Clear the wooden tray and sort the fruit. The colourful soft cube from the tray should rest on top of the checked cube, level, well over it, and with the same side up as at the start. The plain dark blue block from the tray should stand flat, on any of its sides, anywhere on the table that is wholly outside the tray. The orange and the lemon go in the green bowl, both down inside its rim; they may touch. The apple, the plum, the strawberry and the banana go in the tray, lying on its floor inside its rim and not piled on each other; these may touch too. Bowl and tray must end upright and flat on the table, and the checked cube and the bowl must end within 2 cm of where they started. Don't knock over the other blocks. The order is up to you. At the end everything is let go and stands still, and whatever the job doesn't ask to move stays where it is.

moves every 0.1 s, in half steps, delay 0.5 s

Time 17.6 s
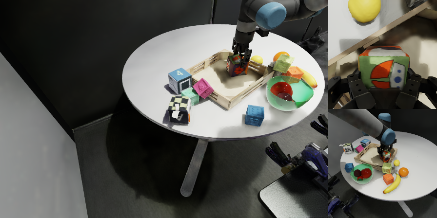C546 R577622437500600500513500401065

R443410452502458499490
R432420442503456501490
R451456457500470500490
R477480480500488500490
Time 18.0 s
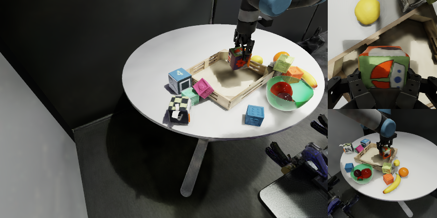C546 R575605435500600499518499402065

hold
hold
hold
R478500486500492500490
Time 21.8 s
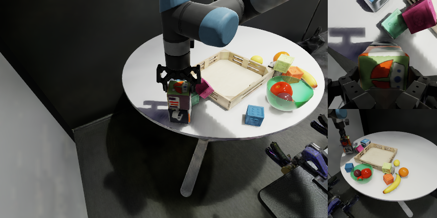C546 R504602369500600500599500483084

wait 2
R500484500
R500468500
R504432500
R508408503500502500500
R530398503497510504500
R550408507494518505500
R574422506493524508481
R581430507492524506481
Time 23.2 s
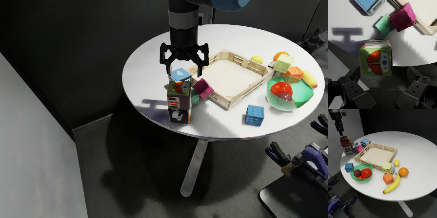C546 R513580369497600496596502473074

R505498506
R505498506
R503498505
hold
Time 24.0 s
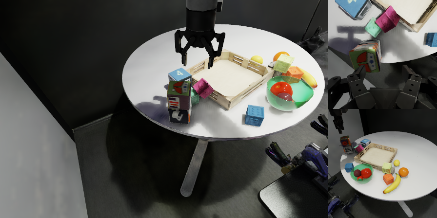C546 R518576370496600494595502469066

R555524527497506499500
R610546549496512500500
R665568562491518500500
R705582557489520501500
R728588541489524501500
R733588514488526503500
R721584489489526505500
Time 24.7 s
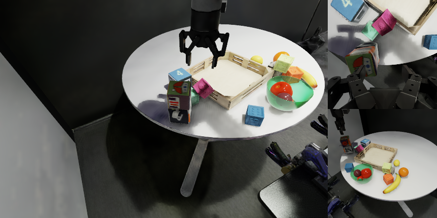C546 R532581376496600492593501464066

R695576466490522507500
R659564457495520507500
R617548457495516507500
R569528469497510504500
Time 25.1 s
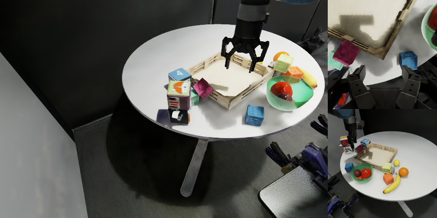C546 R567595382494599486588499452066

R528512484
R506502495
hold
hold
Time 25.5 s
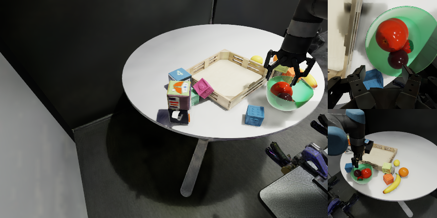C546 R599608376487598482580500441066

hold
R497512495501498497500
R497524493503494496500
R497520493503496496500
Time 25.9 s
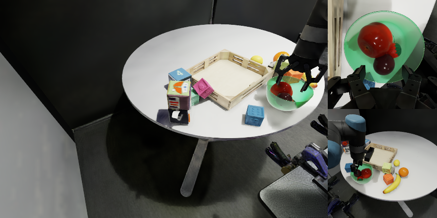C546 R602609374486597482580500439066

R495522494
R494524492
R491534491
R491532491
R491530491
R491526491
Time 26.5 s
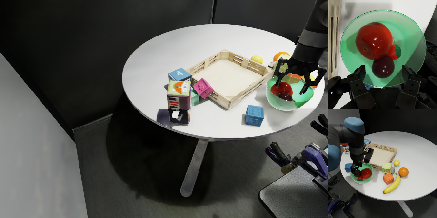C546 R603613373488598483580499440066

R491522491
R492520493
R492516493
R493514495
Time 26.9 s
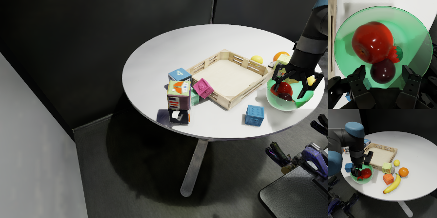C546 R602618372488598483580499440066

R493508495
R493504495
R494500496500498500469
R494498496500498500469
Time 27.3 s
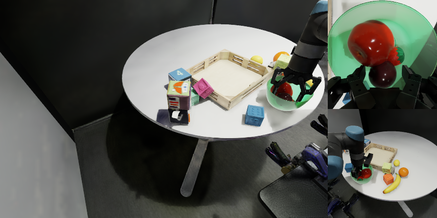C546 R602621372488598483580499440066

R494498496500498500460
R494500496498498501460
R494500496500498500460
R494500496500498500460
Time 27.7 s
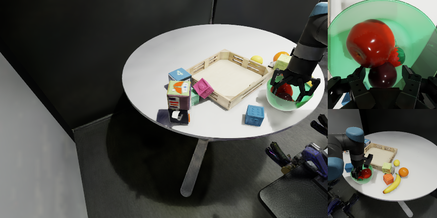C546 R602622372488598483580499440056

hold
hold
hold
hold
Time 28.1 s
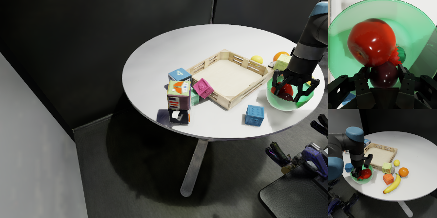C546 R601622371488598483581499441050

hold
R502486504
R503474505
R505440515
R504416522
R490404540507496497490
R475412550513492494490
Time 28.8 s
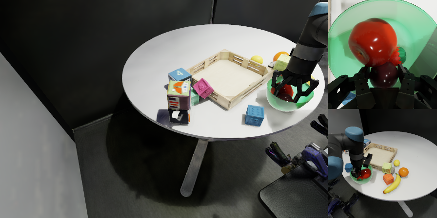C546 R601621371488598483581499441050

R455426559517490490490
R448434563515490490490
R464462542511494495490
R486484518
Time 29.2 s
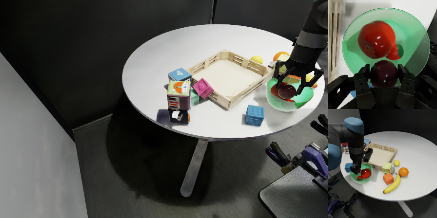C546 R600606376490598485582500443050

hold
hold
hold
R493506517
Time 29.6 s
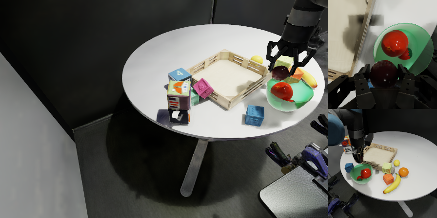C546 R592596385495600492585500447050

R468526553503498496490
R431558597506494495490
R399590622510492493490
R380610620510492493490
R384608596508494494490
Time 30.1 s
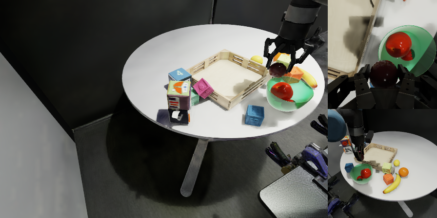C546 R591597387495600493585501447050

R416580560505496497490
R459540526
R489512505
hold
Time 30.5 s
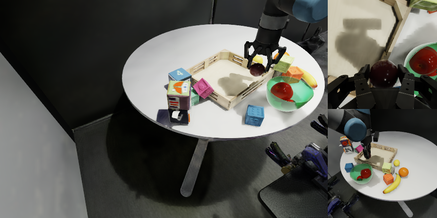C546 R574613407499600498587500451050

hold
hold
R499514498
R499526498
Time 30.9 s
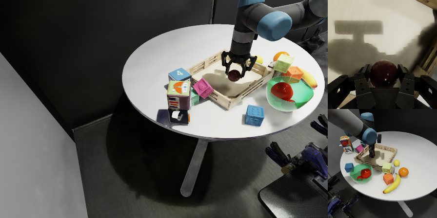C546 R566620413500600500588500452050

R499532498
R499526498
R501522497
R501516497
R501512497
R501506497497500499515
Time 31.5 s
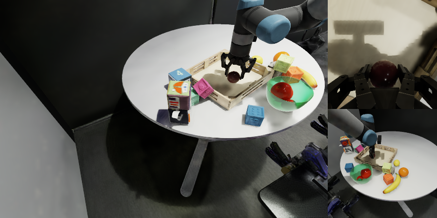C546 R566623413500600500588500452050

R501504497500500500515
R501502497500500500515
R499502498500500500509
hold
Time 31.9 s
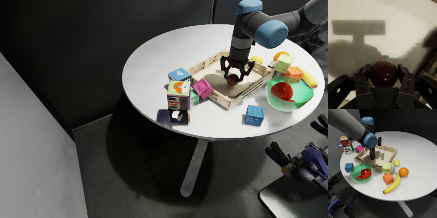C546 R566626413500600500588500452050

hold
hold
hold
hold
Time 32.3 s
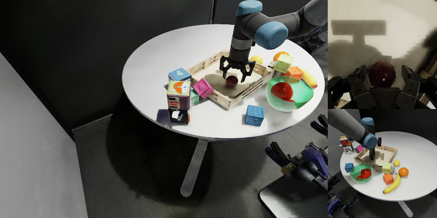C546 R566627413500600500588500452065

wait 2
R500484500
R500468500
R520436486509488500500
R541414474519474502500
R566408457526464503520
R579418451528464502520
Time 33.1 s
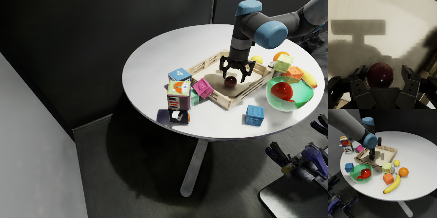C546 R566626412500600500588500452065

R585428446527466500518
R588428447528466498505
R556454469517480498500
R528478489508492498500
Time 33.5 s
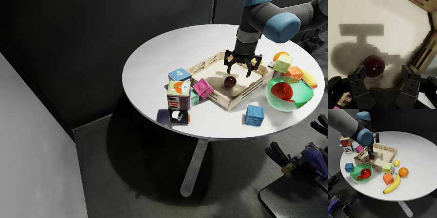C546 R571613408498600508593504465066

R506496504
R506498504
R505498502
R505498502
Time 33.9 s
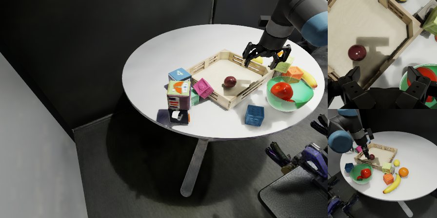C546 R585602398496597524599508486085

R504498503
hold
hold
hold
hold
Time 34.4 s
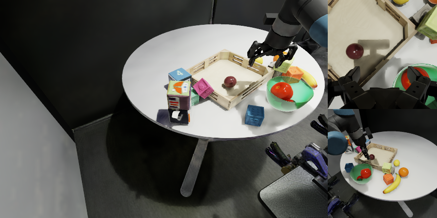C546 R585601398496597524599508486085

hold
R514508491
R549526468503494501500
R586544434507490501500
R603550410511486499500
R588542407512488497500
R559526429507492497500
R526510465
R507502492
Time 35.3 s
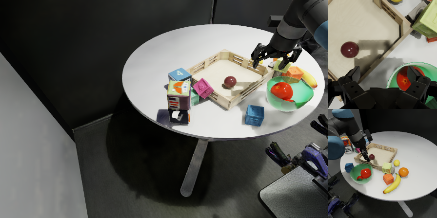C546 R593606393495597525599508489085

hold
hold
hold
hold
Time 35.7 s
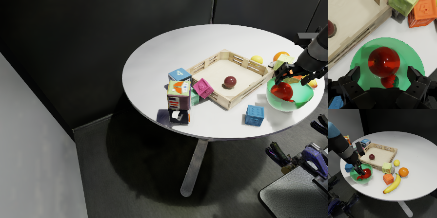C546 R606611380495595530600507495085

R497502499500488496500
R496506502498476492500
R495514504497466490500
R494520505495466489500
R494526505497478493500
R493530508498490496500
R494532510
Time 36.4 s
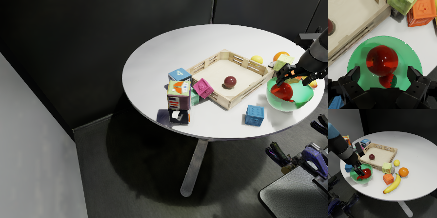C546 R606612380495596529600505501085

R494532510
R495532509
R494524505
R494520505
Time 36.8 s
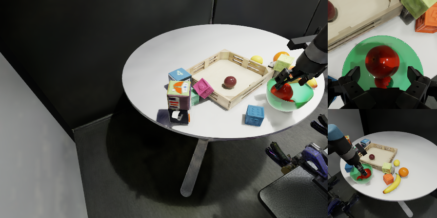C546 R606617381496596527599500515085

R494518505
R495520507
R494518505
R494512505
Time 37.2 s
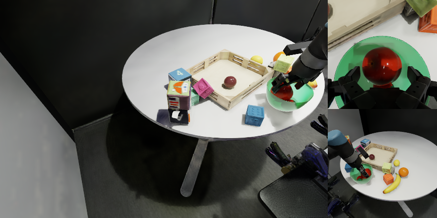C546 R606622382496596526599500516085

R495510503
R495504503
R494502501
R495500498500500500472
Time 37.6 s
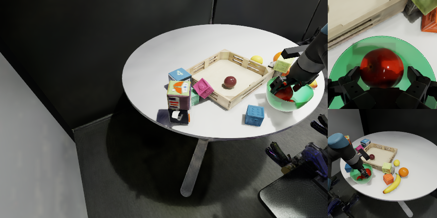C546 R605625383495596526599500516085

R495498498500500500472
R495498498500500500460
R496500497500498500460
R496500497500498500460
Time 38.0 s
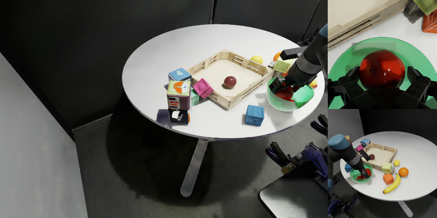C546 R605626384495596527599500516084

R500500500500500500460
R500500500500500500460
hold
hold
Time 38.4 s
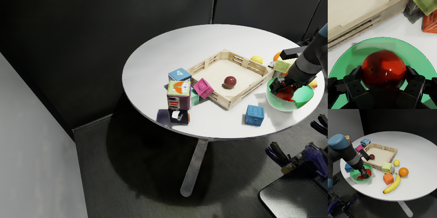C546 R605625384496596527599500516073

hold
hold
R500486496
R502470490
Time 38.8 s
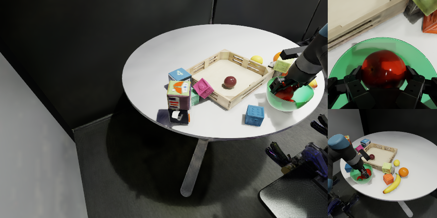C546 R605625384495596527599500516073

R502432481
R502406477
R486390494495496498490
R470396512489492496490
R448412539486486494490
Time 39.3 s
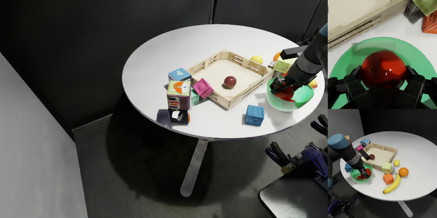C546 R605623383495596527599500516073

R436424551486486494490
R452458539491490495490
R478482515
hold
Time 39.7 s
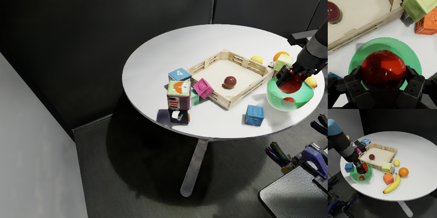C546 R603606382496597523598500518073

hold
hold
hold
hold
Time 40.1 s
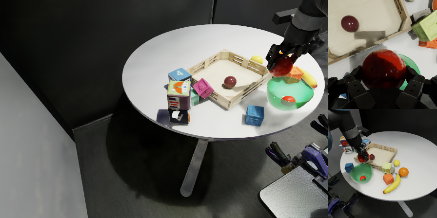C546 R595596388497599517597498524073

R494500510
R478502533498498501490
R456508566494494501490
R432518593491492500490
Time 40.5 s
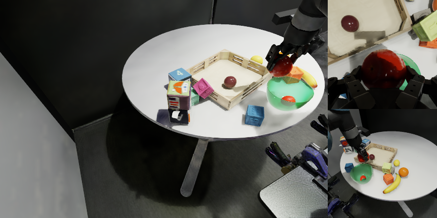C546 R595596388497599517597498524073

R409530610488490499490
R389544616488490497490
R377556613485488496490
R371568600487490495490
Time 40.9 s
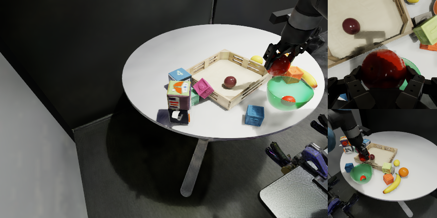C546 R591597393497599516597499526073

R374572583488490497490
R386572564489492496490
R410560543492492497490
R442542523495496498490
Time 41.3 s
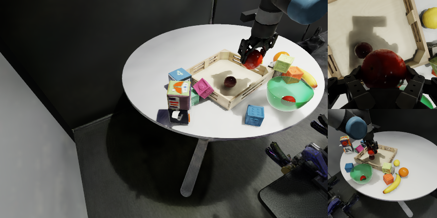C546 R572604414498600508595500532073

R475520508
R494506501
hold
hold
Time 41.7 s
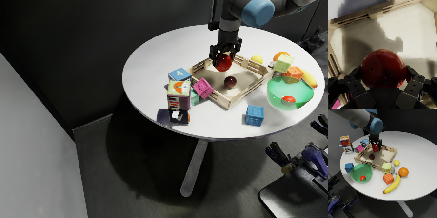C546 R551616427500600501593500538073

hold
hold
R498508501
R498516501
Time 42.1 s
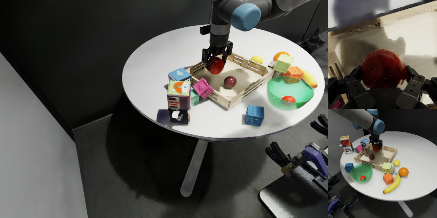C546 R548618428500600500592500538073

R498524501
R500524500
R499524498
R501520497
R501516497
R501512497
R502508499500500500514
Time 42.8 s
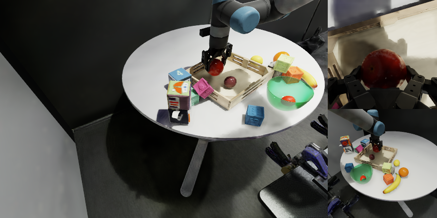C546 R548622429500600500592500538073

R501506497500500500512
R501504497500500500512
R501504497499500498506
hold
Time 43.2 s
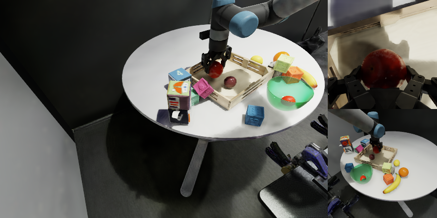C546 R548624429500600500592500538073

hold
hold
hold
hold
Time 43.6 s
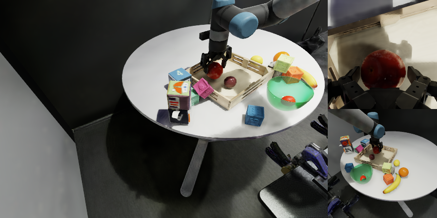C546 R548624429500600500592500538084

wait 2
R502484499
R502468499
R504432498
R507408497
R525396483501496497500
R540404472499492494500
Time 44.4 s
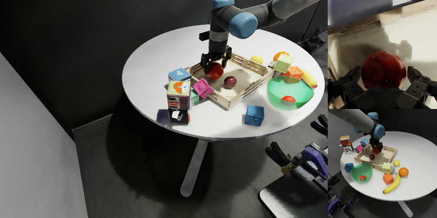C546 R548625428500600500592500538084

R559418461497492490477
R567428454497492490477
R550456469499496494480
R526478490499498498495
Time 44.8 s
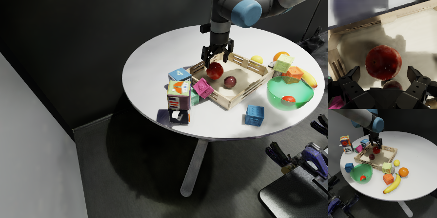C546 R550609425502600499592499540084

R509494505
R507494505
R508496507
R508496507
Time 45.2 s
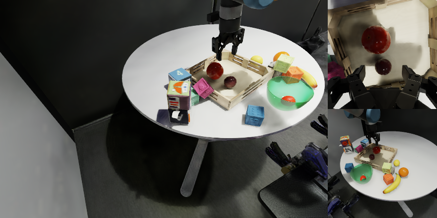C546 R558599418507600498589495545062

R504496505
R502496504
hold
hold
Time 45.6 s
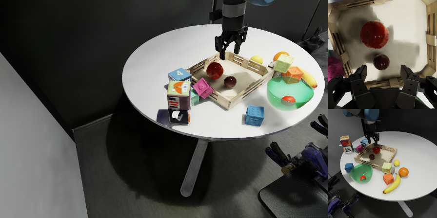C546 R559599418507600497589495544061

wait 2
R513500494
R546506476501498497500
R590514448500496496500
R627522419498494492500
R647528394498494492500
R650532373497492490500
